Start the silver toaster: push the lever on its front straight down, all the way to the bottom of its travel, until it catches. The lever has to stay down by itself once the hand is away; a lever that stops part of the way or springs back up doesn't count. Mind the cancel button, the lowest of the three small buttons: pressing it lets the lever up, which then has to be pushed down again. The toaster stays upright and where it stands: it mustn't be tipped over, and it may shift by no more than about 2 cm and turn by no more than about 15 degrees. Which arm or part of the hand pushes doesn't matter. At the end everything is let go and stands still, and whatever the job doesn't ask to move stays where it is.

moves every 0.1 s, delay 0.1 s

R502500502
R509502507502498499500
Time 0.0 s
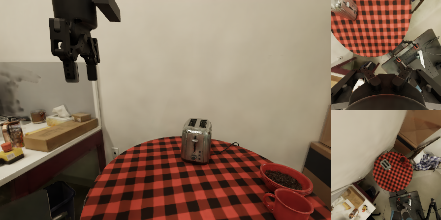C514 R455505332498600500507500400085

R520504515504496498500
R531507523506493497500
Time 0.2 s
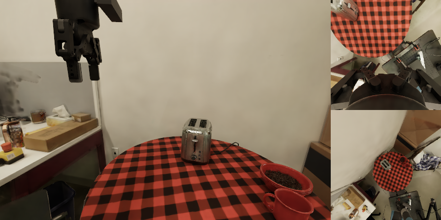C514 R458505334500600502510502400085

R541511530507491497500
R549514536509489495500
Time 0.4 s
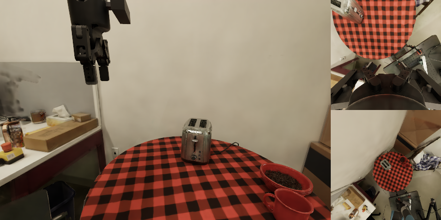C514 R463506338501600505513505401085

R555517542510487494500
R560520546511485493500
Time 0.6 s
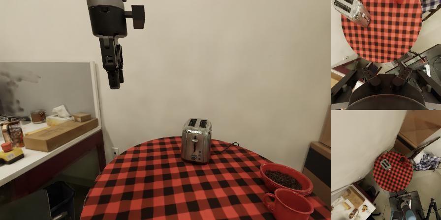C514 R475510347505599513523511403085

R564524550511483492500
R565528552512482490500
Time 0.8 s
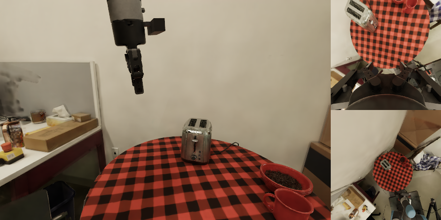C514 R484512353507598519531516406085

R564532552513482489500
R562536552513481488500
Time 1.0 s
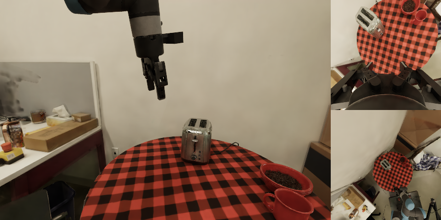C514 R496517363511596527542520412085

R559539551512480487500
R555541550511480485500
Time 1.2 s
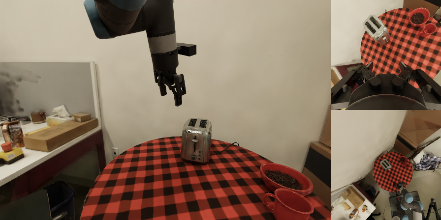C514 R511526375516591539558524422085

R549543547511480485500
R542545544511481485500
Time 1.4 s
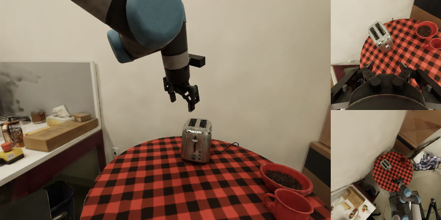C514 R520533384520586548569522431085

R534546539510481485500
R528545535509483485500
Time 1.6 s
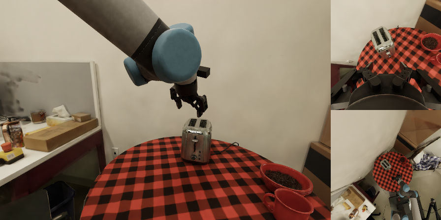C514 R527541391522580556579519442085

R521543530508484485500
R515541526507485486500
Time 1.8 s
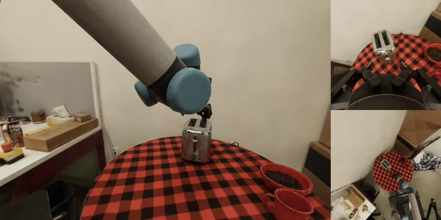C514 R532549397523575562586514451085

R509538522506486487500
R505533518505489489500
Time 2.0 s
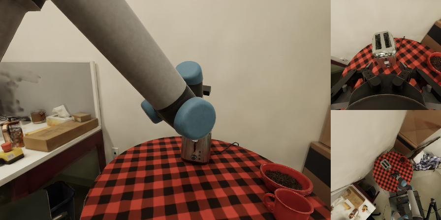C514 R534554400524571566590509458085

R502527513504491491500
R500521509503493494500
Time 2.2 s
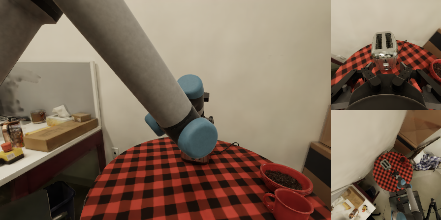C514 R535560404524566571594503465085

R499513506502496496500
R499507503
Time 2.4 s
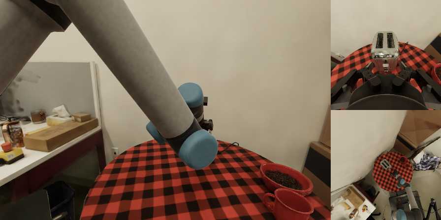C514 R535563405524564573595500469085

R499503501
R499503500
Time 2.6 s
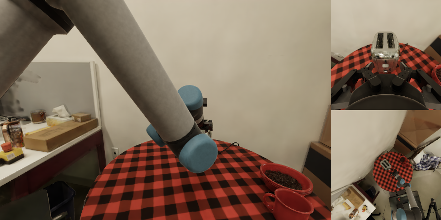C514 R535563405525564573595500469085

R499503500
R499502500
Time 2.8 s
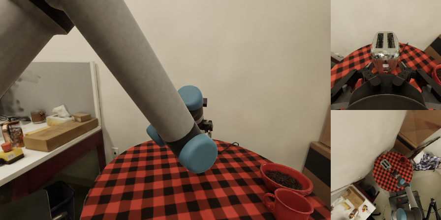C514 R535563405524564573595500469085

R499502500
hold
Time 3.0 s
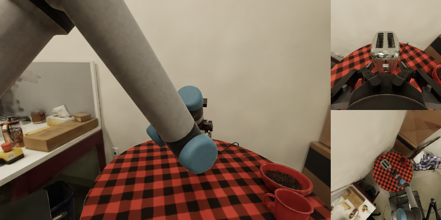C514 R535563405524564573595500469085

hold
hold
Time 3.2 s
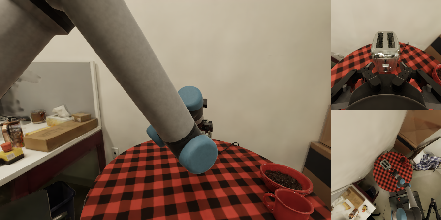C514 R535564405524564573595500469085

hold
R500503502500499500460
R500506505500499500460
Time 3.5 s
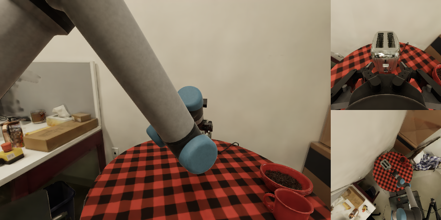C514 R535564405524564573595500469082

R501507505500500500460
R501507505500500500460
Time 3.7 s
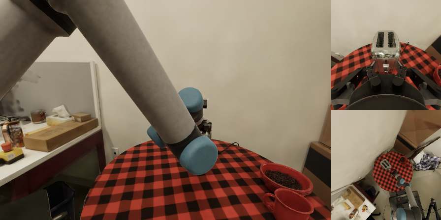C514 R535566407523564573595500469049

R502507505500500500460
R502508506500500500461
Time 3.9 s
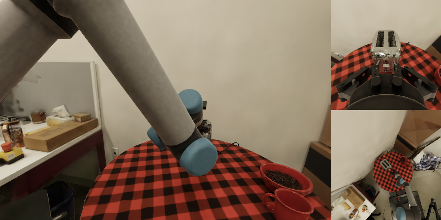C514 R535567407523564573595500469024

R502508505500500500476
R502509504500500500492
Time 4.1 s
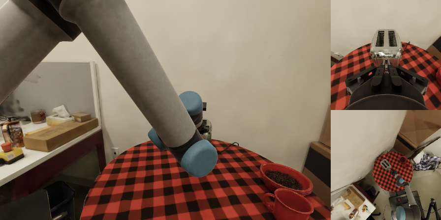C514 R535569408523564573595501469001

R502509504
R502510504
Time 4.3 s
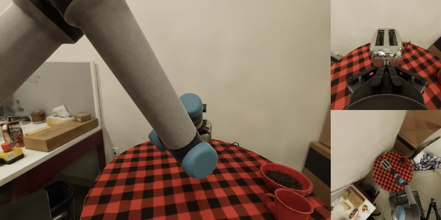C514 R535571409523564573595501470002

R502509503
R502510502
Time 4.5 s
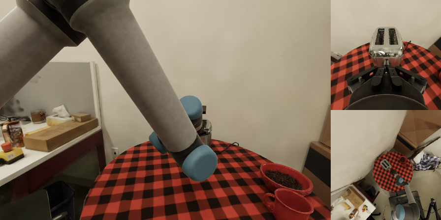C514 R535573409523564573595501470002

R502509501
R501510501
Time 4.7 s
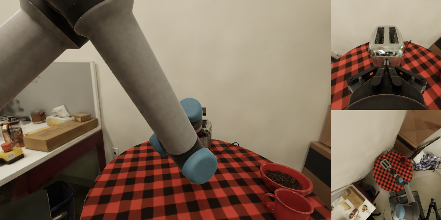C514 R535574410523564573595501470002

R501509500
R501510500
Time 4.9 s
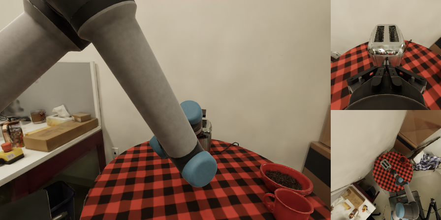C514 R535576410523564573595501470002

R502510500
R502511500
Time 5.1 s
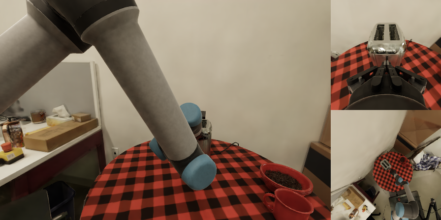C514 R535578410523564573595501470002

R502511500
R501511500
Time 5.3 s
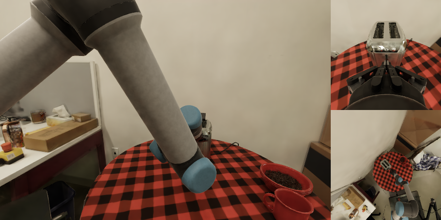C514 R535580410523564573595501470002

R501510500
R501510500
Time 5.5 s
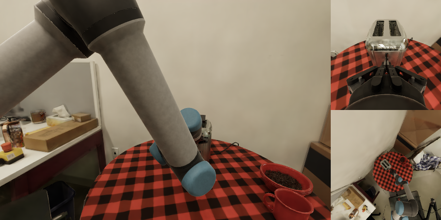C514 R535582410523564573595501470002

R502511500
R502511500
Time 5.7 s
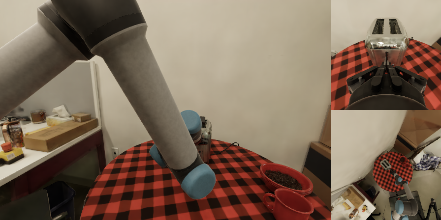C514 R535584410523564573595501470002

R501511500
R501511500
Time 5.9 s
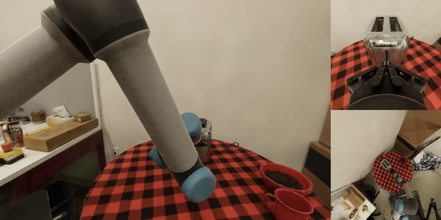C514 R536585410523564573595500470002

R501512500
R501512500
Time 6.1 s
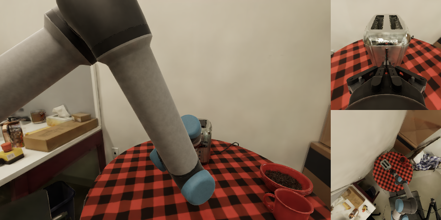C514 R536588410523564573595500470002

R501511500
R501508500
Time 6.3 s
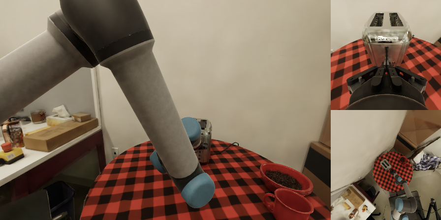C514 R536589410523564573595500470002

R501506500
R501504499
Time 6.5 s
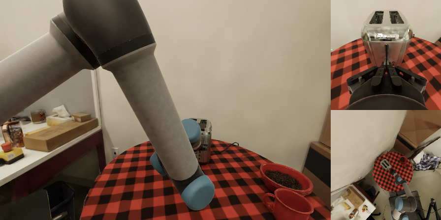C514 R536590410523564573595500470002

R501504499
R501503500
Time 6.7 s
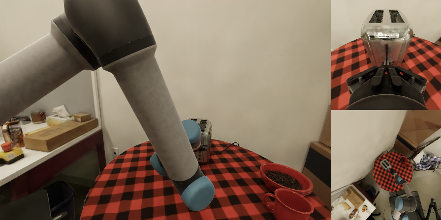C514 R536591410523564573595500470002

R501504500
R501503499
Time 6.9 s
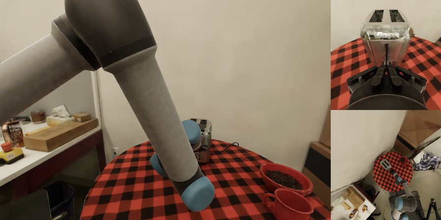C514 R536591410523564573595500470002

R501503499
R501503499
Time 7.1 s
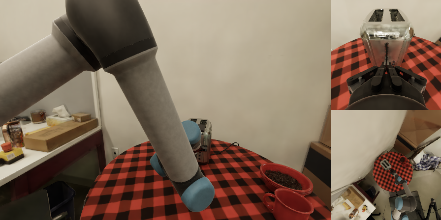C514 R536591410523564573595500470002

R501504499
R501504499
R500500500
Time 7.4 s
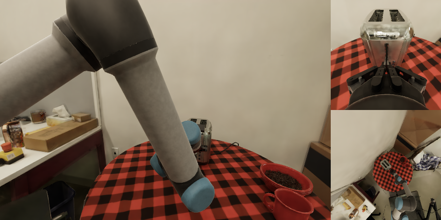C514 R536591410523564574595500470002

hold
hold
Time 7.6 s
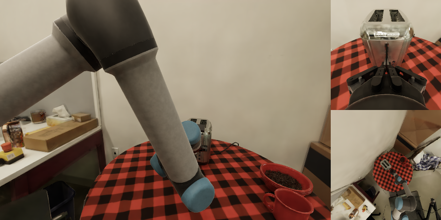C514 R536591410523564573595500470002

hold
R499494497
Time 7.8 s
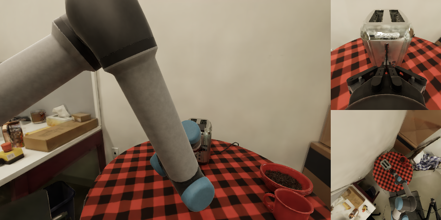C514 R536591410523564573595500470002

R498486494
R497470488500500500540
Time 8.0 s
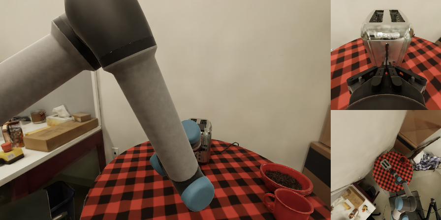C514 R535590410523564573595500470002

R497458483501500499540
R495448476501500499540
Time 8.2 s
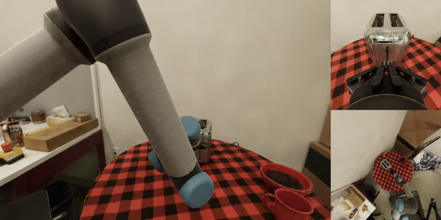C514 R534583407523564573595501470018

R494445473500500499540
R494451474500500499540
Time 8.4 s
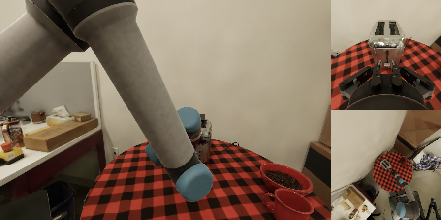C514 R532574402523564573595501470044

R495458477500500499540
R498476486501500499528
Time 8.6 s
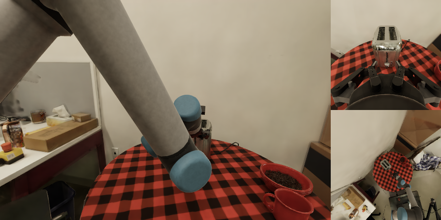C514 R531567398523564573595500470070

R501487494500500500515
R502497499
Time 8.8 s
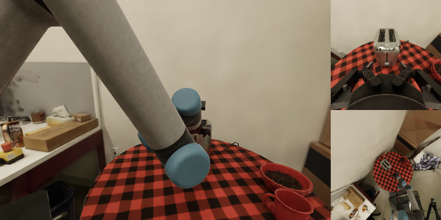C514 R531564396523564573595500470084

R502497499
R502496499
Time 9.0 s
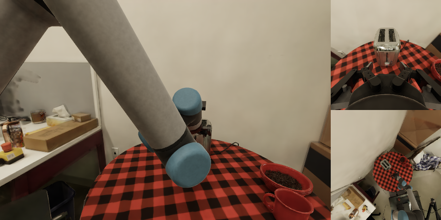C514 R531564396522564573595501470085

R502496499
R501497500
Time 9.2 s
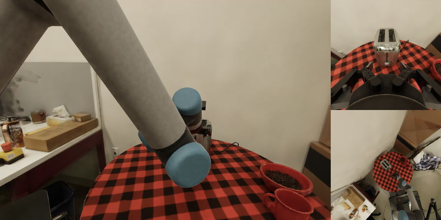C514 R531564396523564573595501470085

hold
hold
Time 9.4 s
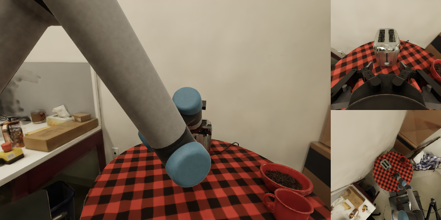C514 R531564396523564573595501470085

hold
hold
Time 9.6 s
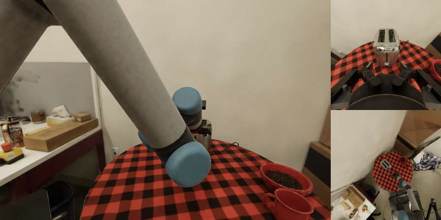C514 R531564396523564573595500470085

hold
hold
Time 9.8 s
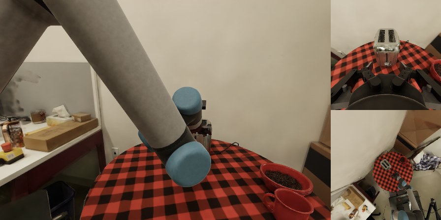C514 R531564396523564573595500470085

hold
hold
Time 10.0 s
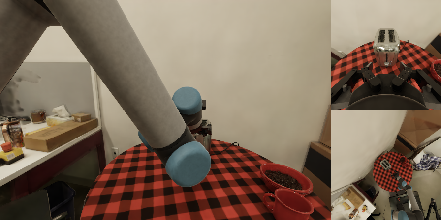C514 R531564396523564573595500470085

hold
hold
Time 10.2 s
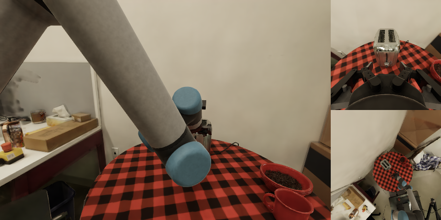C514 R531564396523564573595500470085

hold
hold
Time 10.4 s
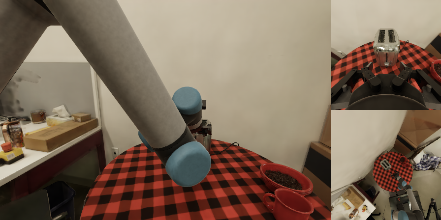C514 R531564396523564573595500470085

done
